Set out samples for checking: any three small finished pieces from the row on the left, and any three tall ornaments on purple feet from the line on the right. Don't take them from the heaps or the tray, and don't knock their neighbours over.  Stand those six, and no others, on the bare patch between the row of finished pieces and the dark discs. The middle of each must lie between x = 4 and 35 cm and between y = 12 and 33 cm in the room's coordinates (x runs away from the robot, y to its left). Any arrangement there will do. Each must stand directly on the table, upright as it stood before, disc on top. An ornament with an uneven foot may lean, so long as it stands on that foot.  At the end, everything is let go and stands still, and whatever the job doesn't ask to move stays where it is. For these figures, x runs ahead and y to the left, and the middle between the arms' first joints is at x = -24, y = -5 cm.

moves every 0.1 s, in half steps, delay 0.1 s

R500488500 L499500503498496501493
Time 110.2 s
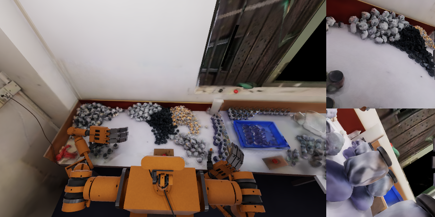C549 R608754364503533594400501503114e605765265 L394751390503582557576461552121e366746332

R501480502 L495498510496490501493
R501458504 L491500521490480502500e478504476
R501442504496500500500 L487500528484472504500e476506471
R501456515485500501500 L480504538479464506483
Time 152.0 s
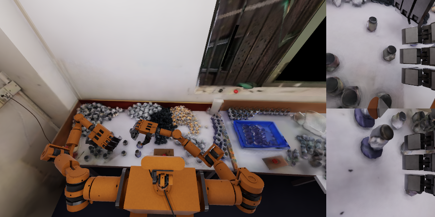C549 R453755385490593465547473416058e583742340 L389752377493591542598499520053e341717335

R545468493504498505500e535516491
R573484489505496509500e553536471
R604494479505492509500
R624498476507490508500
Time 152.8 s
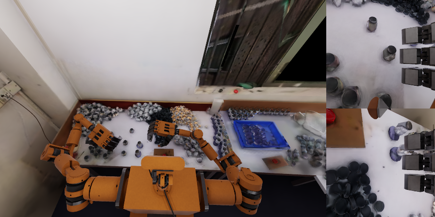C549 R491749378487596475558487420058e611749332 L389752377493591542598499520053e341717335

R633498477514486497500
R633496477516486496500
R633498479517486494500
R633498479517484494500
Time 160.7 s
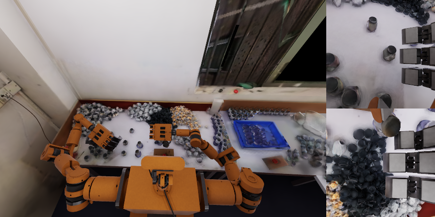C549 R492743386529590531554511416019e602742342 L389752377493591542598499520053e341717335

R381520569500506500500e385474512
R375532548500500500500e386474503
R369540531501496502500
R383540513498494501500
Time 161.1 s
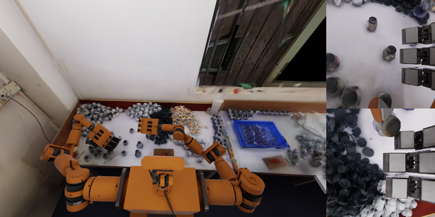C549 R468749400531590531551512415019e580736344 L389752377493591542598499520053e341717335

R399538500
R435542497
R464546497
R486536497
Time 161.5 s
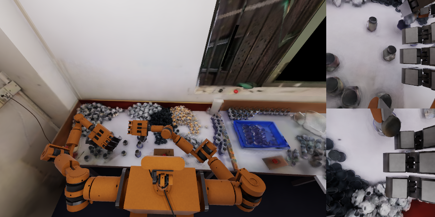C549 R450757401530590531553512416019e566731344 L389752377493591542598499520053e341717335

R497526497
R499512498
hold
hold
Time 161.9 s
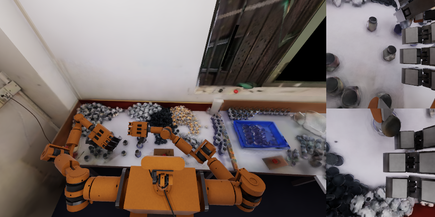C549 R450762402530590531553511416019e565732342 L389752377493591542598499520053e341717335

hold
R502500499500498500508
R501500497500498500508
R503500497500500500513
R504500499500500500513
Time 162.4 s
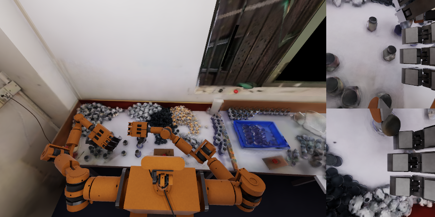C549 R449762401530590531553512416031e565732342 L389752377493591542598499520053e341717335

R504500499500500500520
R503500497500500500516
R501488497
R500476500
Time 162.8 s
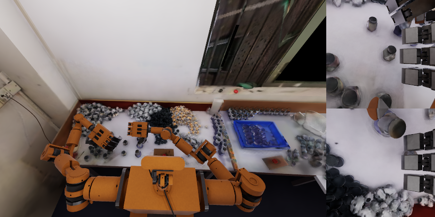C549 R450762401530590531553511416055e566732342 L389752377493591542598499520053e341717335

R506460500
R514446497e502494506
R545450495e529514502
R574462491
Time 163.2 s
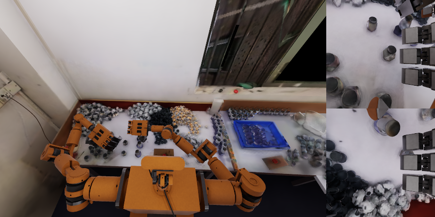C549 R452753400530590531553511416055e568732343 L389752377493591542598499520053e341717335

R605472488
R622474483
R612478485
R594482489
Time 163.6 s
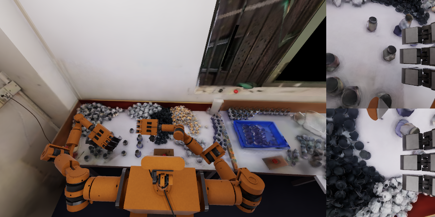C549 R473746397530590531553512416054e582738344 L389752377493591542598499520053e341717335

R564488493
R539492496e511516485
R518498497e495512487
R505500496
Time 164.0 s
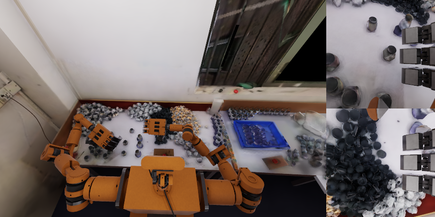C549 R485744396530590531552511416054e590741342 L389752377493591542598499520053e341717335

hold
hold
hold
hold
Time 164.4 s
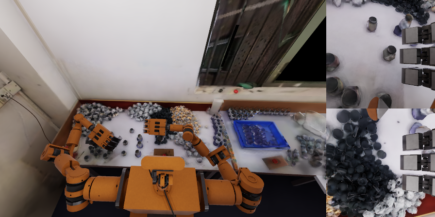C549 R485744395530590531552511416054e590742342 L389752377493591542598499520053e341717335

hold
hold
hold
hold
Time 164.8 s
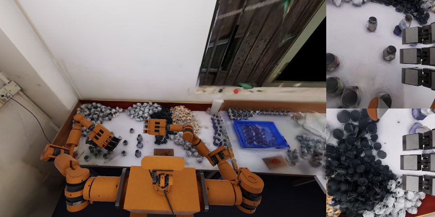C549 R485744395530590531553511416054e590742342 L389752377493591542598499520053e341717335

hold
hold
hold
hold
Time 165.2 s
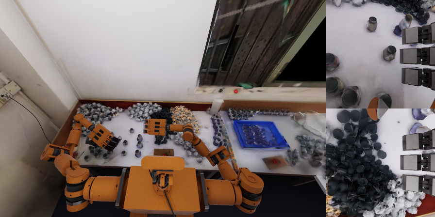C549 R485744395530590531553511416054e590742342 L389752377493591542598499520053e341717335

done
